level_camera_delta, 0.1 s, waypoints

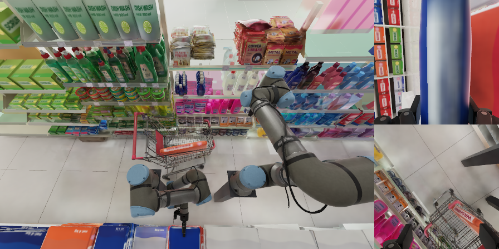R 398 789 568, 0 100 -1, -58 -1 -81, 88. L -68 1598 -146, -2 42 -91, 1 91 42, 58. Camera 740, -2 86 51, 100 3 0

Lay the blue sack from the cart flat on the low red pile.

R500500500500501499500 L500520507491500500485
